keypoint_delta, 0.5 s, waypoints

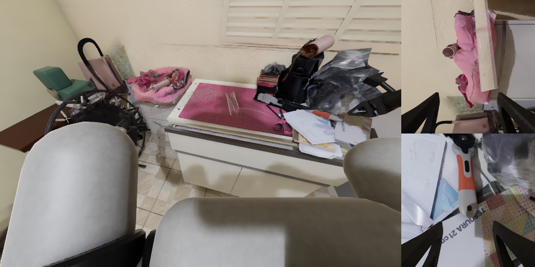R 660 321 442, -9 83 55, 91 -15 38, 55. L -344 422 568, 31 -1 95, -1 100 1, 62. Base. Camera 436, 0 72 70, 100 1 0

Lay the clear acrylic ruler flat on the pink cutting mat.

R500495501502497503494500499 L524504523502445500502562501 B500500500
